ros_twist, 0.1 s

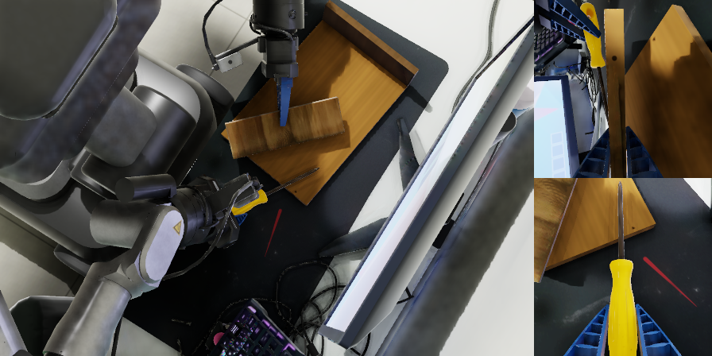R 253 -6 45, 28 44 -86, 86 -52 1, 26. L 238 175 58, 48 -77 -42, -30 31 -90, 13. Camera 385 -123 1209, -10 16 -98, 85 52 0

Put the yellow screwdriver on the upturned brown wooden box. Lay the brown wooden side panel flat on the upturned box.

right_twist: {linear: {x: 0.036, y: 0.201, z: 0.003}, angular: {x: 0.01, y: 0.05, z: 0.56}}
right_gripper: {position: 0.000}
left_twist: {linear: {x: -0.029, y: 0.183, z: 0.007}, angular: {x: 0.04, y: 0.00, z: 1.24}}
left_gripper: {position: 0.000}
